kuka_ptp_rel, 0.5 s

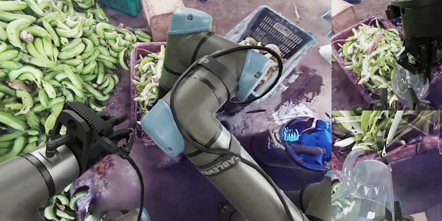R joints -47 -105 -57 -120 115 60, 404 37 441, -41 15 -90, -34 -94 1, 6. L joints -71 -58 -99 -87 55 51, 397 136 533, 53 -45 -72, -64 -76 0, 30. Camera 292 53 925, 32 -5 -95, -6 -100 3

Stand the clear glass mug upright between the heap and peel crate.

R: GRIP(0.0)
L: PTP_REL {A1 -2.20, A2 -0.39, A3 -4.17, A4 5.88, A5 0.99, A6 -2.38}
L: GRIP(30.5)
